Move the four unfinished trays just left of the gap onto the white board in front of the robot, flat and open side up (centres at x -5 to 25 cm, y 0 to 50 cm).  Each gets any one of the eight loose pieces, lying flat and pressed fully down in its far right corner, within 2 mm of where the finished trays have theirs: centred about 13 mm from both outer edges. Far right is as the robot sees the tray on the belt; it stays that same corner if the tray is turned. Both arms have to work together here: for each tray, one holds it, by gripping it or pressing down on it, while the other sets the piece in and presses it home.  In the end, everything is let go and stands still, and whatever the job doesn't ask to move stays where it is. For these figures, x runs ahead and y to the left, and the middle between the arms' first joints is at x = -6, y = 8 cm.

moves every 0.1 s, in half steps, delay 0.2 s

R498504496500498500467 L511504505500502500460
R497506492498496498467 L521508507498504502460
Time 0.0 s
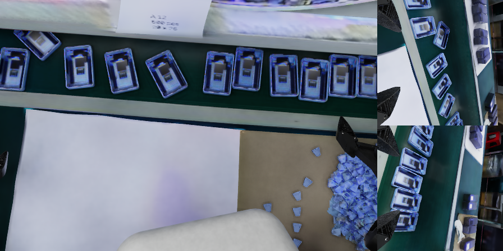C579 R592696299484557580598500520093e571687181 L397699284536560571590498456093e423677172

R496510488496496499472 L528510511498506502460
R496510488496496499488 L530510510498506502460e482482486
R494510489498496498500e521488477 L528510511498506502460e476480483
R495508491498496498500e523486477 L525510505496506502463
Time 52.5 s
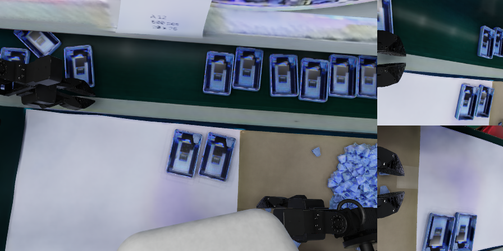C579 R541725241450587501502500600028e611655165 L443722311558582503504501400010e381653228

R515512488502498500500 L478510519
R513510488 L480508519500496500500
R513510488 L482508516
R509508491 L484508514
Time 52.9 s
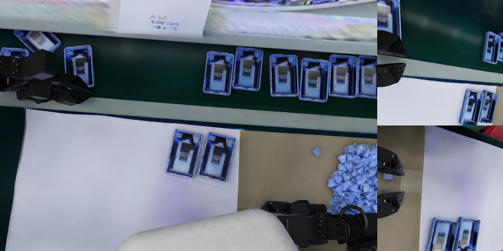C579 R543727238450586501501500600028e609653161 L439724314558582503506500400010e382654230

R509506491500498500500 L486506514500498498500
R507504493 L488506514
R506504497e493500491 L489506509
R506504497e491500491 L489504507
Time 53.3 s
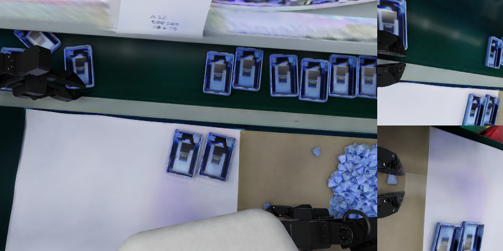C579 R545729236450586500500500600028e609651159 L436726317558581504507500400010e383655231

R506502497 L489504507500498500500
R506502497 L491504509
R504502498 L493504509
R504502499 L493502507
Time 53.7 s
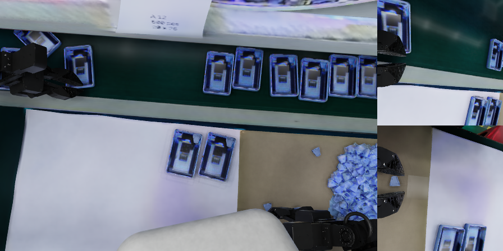C579 R546730235450586500500500600028e608650158 L434727319558581505508500400010e384656232

R504500499 L493504507500498500500
R502500500 L493504507
R502500500 L493504507
R502500500 L493502505
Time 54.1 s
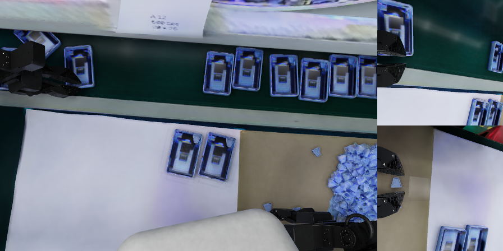C579 R547731234450587500500500600028e608650157 L433727320558581505508500400010e384656232

R502500500500498500500 L493502505
R502502498 L493502505500498500500
R504502499 L493502507
R504500499 L495504507
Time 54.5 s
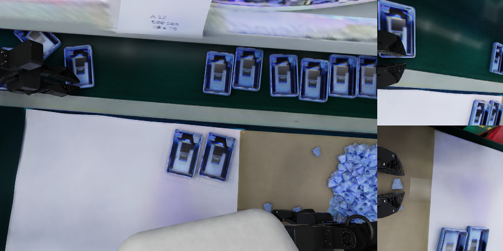C579 R547732233450587499499500600028e608649157 L432728321558581505509500400010e385657233

R504500499e493500493 L493502507
R502500500e491500491 L495502505
L495502505
hold
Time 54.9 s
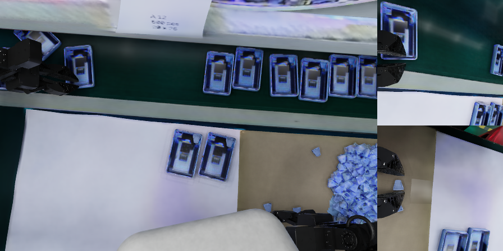C579 R548732233450586499499501600028e608649156 L431728322558581506509500400010e385657233

hold
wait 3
R502502502502498500500 L500506500500498498500
R502506502502496500500 L502512500500496498500
R506512503 L502520500
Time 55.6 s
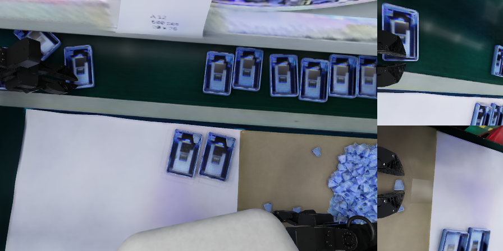C579 R548732233450586499498500600028e607649156 L430729322558581506509500400010e385657234

R505514505500496500500 L502522500
R502510504 L500516500
R500510502 L500514500
R498512500 L498516502
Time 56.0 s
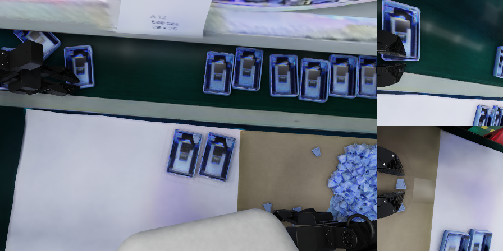C579 R549734233450587499496499600028e608650157 L431732322559581507511500401010e386659234

R498512500 L500516500
R500510500 L500512500
R500508500 L500510502
R500506500500500500484 L500506502500498500489
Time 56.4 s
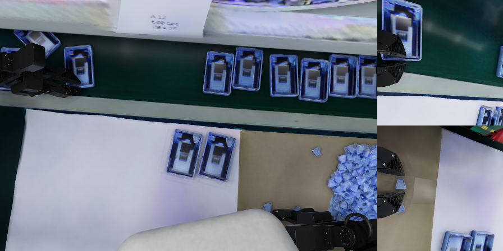C579 R549736233450586498496500600028e608651158 L431735322559581507511500401010e387660234

R500502502500500500484 L500502500500498500489
R500500502500500500487 L500500500500498500493
R500500502500500500495
R500500500500500500495
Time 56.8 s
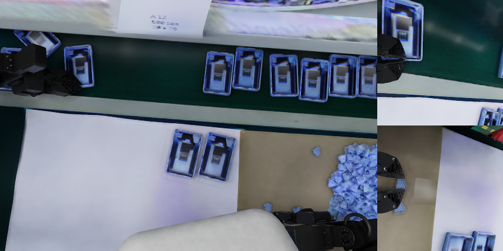C579 R549737233450586498496500600017e608651158 L431736322559581507512500401002e388661234

R500500500500500500495
R500488500500500500505 L500484500
R500474500 L500470500
R498470500 L498464502
R498472500 L498468502
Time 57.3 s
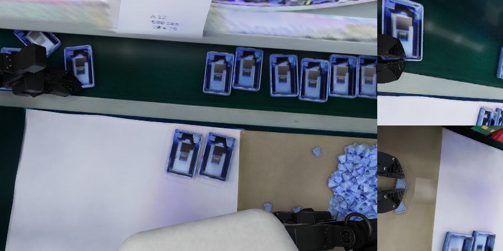C579 R549736233450587498496500600017e608650158 L431735322559581507512500401002e387660234

R498484500 L498482500
R500494502 L498494500
hold
hold
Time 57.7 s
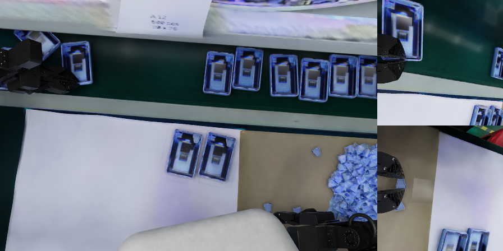C579 R549732233450587498496500600017e608649157 L431730322559581507512500401002e386658233

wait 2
R476480519 L518480480500504500498
R455462538500504500500 L535462455500508500498
R434446555504504501500 L549452441500512502498
R431446555504504501500 L550452435500512502498
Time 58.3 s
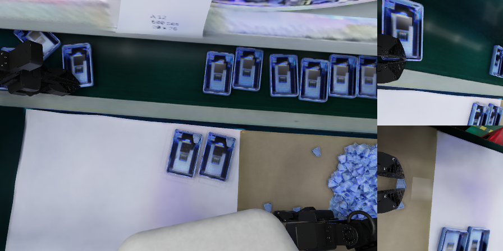C579 R547730235451587498498501600017e608652159 L433728319559580506511500401002e384657231

R432448553504504501500 L549452439500512500498
R436450551502502502500 L543456442500512500498
R451468541502502504500 L531476460502508500498
R462486533e482538545 L522494471
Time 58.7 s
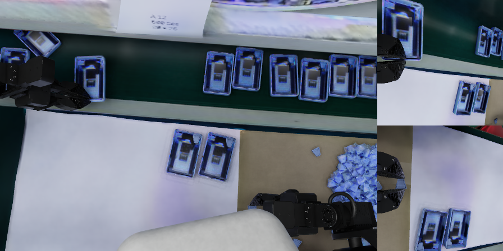C579 R536721245451587500503501600017e607664171 L443718307559581501503499400002e379651225

R473498522 L517504476500504500498
R474502519500502500500 L517502478
R475502521 L516502480500504502498
R476500519500502500500 L516502480500504502498
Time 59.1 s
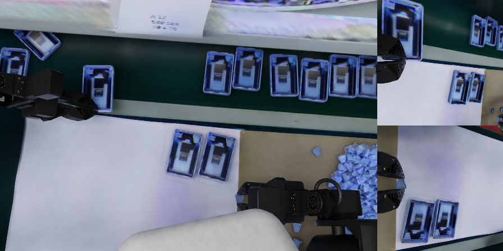C579 R529718251450587502504500600017e604672181 L447716301559580500500500400002e378649222

R479502521 L516504480
R476504519502502500500e495514537 L516508480500504500498
R477506521e497512541 L517510478
R476506519500502500500 L517512478500504500498
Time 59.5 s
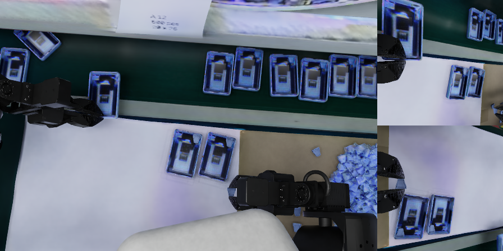C579 R524718255450587503506500600017e601677187 L450717297559581499497500400002e377649221

R479506521 L519512475
R476504519 L519510477500504500498
R477504521502502500500 L521510477
R479504521e495508541 L518512480498504498498
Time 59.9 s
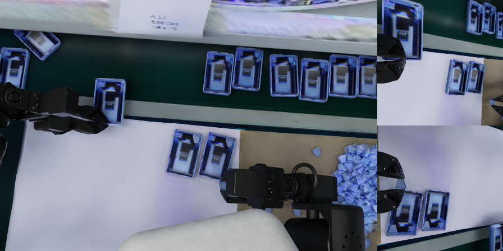C579 R520719258450586504507500600017e599679194 L453719294558581497495500400002e377649220

R478506519500502500500e498504545 L517512478
R480506521 L517512478500504500498
R477506521500502500500 L519510477
R477504521 L521512475500504500498
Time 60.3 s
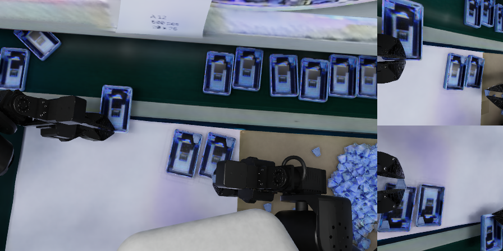C579 R515720262450586505509500600017e597681201 L456721290559581496493500400002e378650219

R476506519500504498500 L519512475
R476506519e487504536 L519512475498504498498
R474506519e488504534 L519512477498504498498
R480504521502502500500 L520510479500504500498
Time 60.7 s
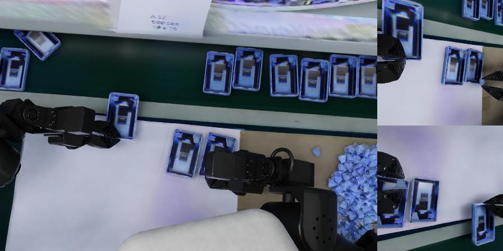C579 R511721266450587505511500599017e592684206 L460723285558581495490500400002e378650218

R478504519 L520508479502504500498
R478506519 L519510477500504500498
R479506521500502500500 L519512475498504498498
R479506521 L521510477500504498498
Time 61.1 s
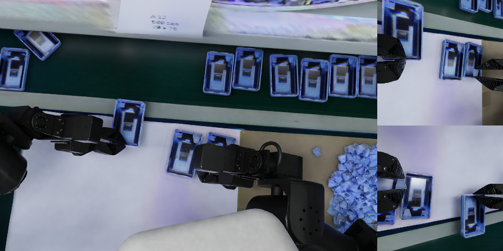C579 R506722270450587506512500599017e589685211 L463725282558581493488500401002e378651217

R477506521502504500500 L520510479
R479506521 L521510475500504500498
R479506521 L519510475498504500498
R480506521500502500500 L519510477498504498498
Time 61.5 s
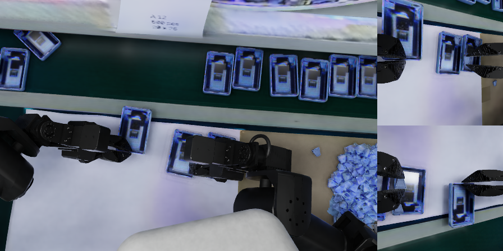C579 R502723274450586507514500599017e584686215 L466727278558581492486500401002e379652216

R478506519 L518508482500504498498
R476508519500504500500 L518508482
R477508521 L520508479500504500498
R478508519 L519510477
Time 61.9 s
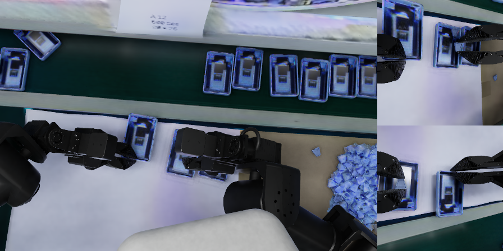C579 R498725277450586508516500599017e580687218 L469729274558581490483500401002e379654216

R480508519500502498500 L518508482500504500498
R482508516 L516508484
R482506516500502500500 L514506486
R486506516 L514506486500502498498
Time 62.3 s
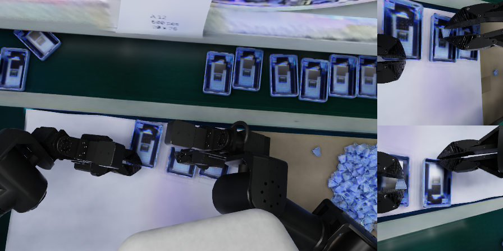C579 R493726281451587509517500599017e575688221 L472731270557581489481500402002e380655215

R486504514500502500500 L512506486
R492502513 L511506489
R491502511 L507504493500502500498
R491504511502502500500 L505504495
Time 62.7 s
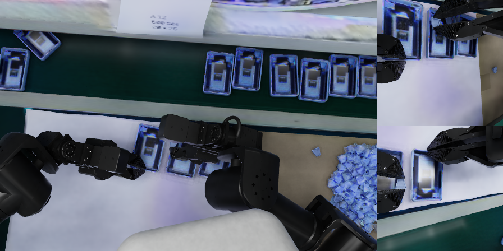C579 R491727283451587509518500598017e572688223 L474732268557581488480500402002e381656215

R489504509 L504504498
R491504507 L504504498
R493504507 L502504500
R493502507 L502506500
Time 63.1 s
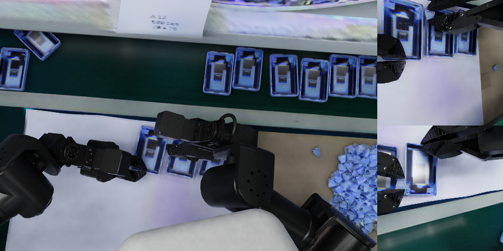C579 R489728285451586510519500598017e570688224 L474732267557581488479500402002e381656215

R495502507 L502506500
R495502507500502500500 L502504500
R495502507
R495502509 L502504500
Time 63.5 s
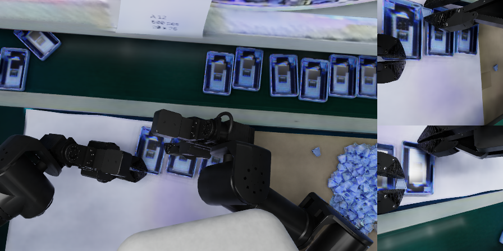C579 R487728286451587510519500598017e569688224 L475733267557581488479500402002e381657214

R495502509 L502504500
R495502509 L502504500
R495502507 L502504500
R495502507 L502504500
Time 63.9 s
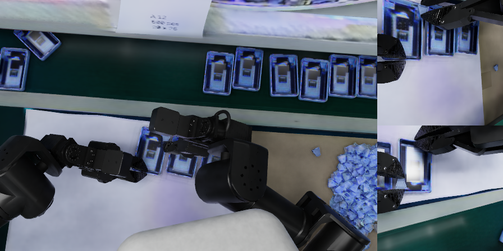C579 R486729287451587510520500598017e567688225 L475734266557581488479500402002e381657214

R495502507500502500500
R495502509 L500504502
R497502506e501496510 L500502502
Re505496509
